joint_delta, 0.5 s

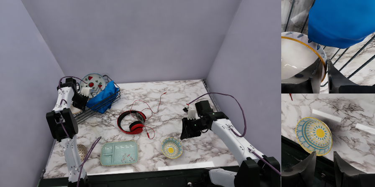R joints 3 70 52 -53 -26 -3, 218 -222 124, 26 45 -86, 23 -89 -39, 34. L joints 12 136 126 -68 14 37, 476 394 78, 24 -18 -95, -45 -89 5, 8. Camera -119 30 881, 66 -3 -75, -6 -100 -2

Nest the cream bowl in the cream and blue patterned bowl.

R500500500500500500501 L505492522465519501492
